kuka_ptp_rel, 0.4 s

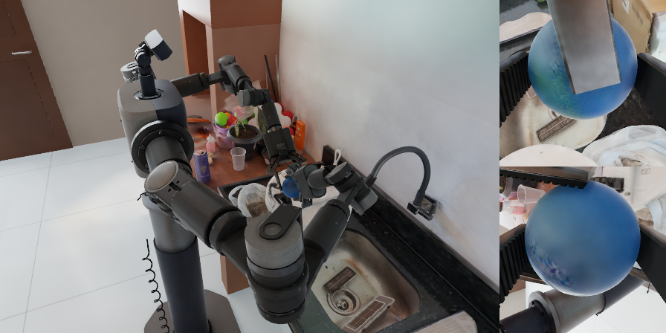R joints 27 18 -23 -108 137 60 22, 361 -294 267, 10 73 -68, 9 -69 -72, 67. L joints -14 103 6 -80 -110 29 23, 363 -292 270, -6 -81 -58, -94 24 -24, 68. Camera -67 -994 902, 31 77 -56, 93 -37 0

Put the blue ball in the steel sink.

R: GRIP(62.3)
L: PTP_REL {A1 -0.24, A2 -0.65, A3 -0.19, A4 -0.61, A5 -0.14, A6 0.17, A7 0.00}
L: GRIP(74.8)
